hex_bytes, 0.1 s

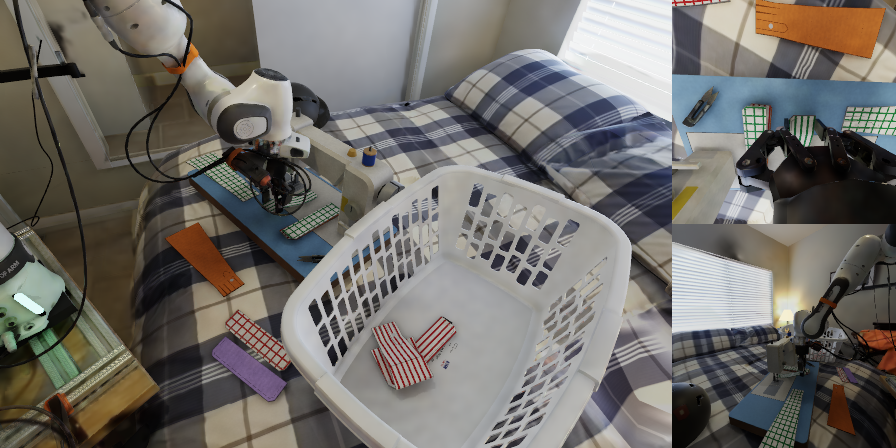R -157 625 709, -10 99 -2, -74 -6 67, 47. Camera 732, 1 70 71, 100 -2 0

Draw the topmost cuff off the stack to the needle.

7F682C82D8107F97FD93A
